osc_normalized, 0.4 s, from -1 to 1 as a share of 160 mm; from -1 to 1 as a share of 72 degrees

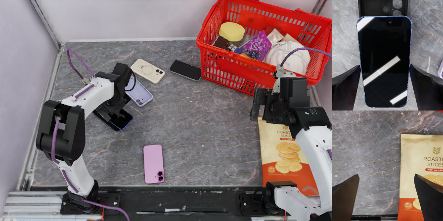R 259 -284 183, 64 3 -77, -7 -99 -9, 83. L 338 255 64, 25 40 -88, 78 -62 -6, 72. Camera -163 13 957, 49 3 -87, 1 -100 -3

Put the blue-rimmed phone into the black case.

[0.000, 0.000, 0.000, 0.000, 0.000, 0.000, -1.00, 0.003, 0.022, -0.034, 0.003, -0.003, -0.001, -0.41]
